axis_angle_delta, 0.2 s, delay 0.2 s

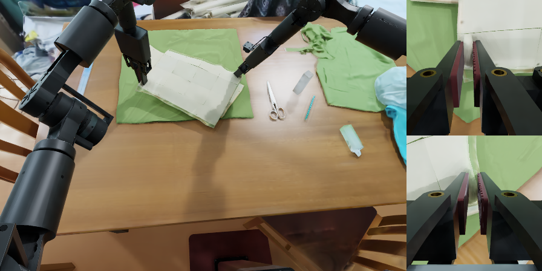R 656 12 79, 29 26 -92, 71 -70 3, 8. L 642 364 74, 2 3 -100, -54 -84 -3, 8. Camera 74 215 755, 44 -7 -90, -7 -100 4

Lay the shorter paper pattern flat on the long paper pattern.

right position: 0.8 -0.7 -1.2; rotation: -0.04 0.00 -1.00 0.5; gripper: 0.1
left position: 1.2 -0.7 -1.1; rotation: 0.07 -0.63 -0.77 0.6; gripper: 0.2
